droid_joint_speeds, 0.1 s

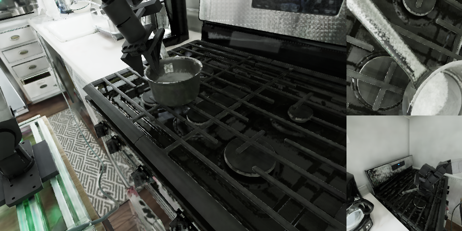R joints 3 101 81 -46 4 -23, 384 -8 100, 41 -4 -91, 38 -90 21, 55. Camera 134 -509 364, 41 67 -61, 79 -60 -13

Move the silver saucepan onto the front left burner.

[0.01, 0.03, 0.01, 0.03, 0.02, 0.05, 0.36]
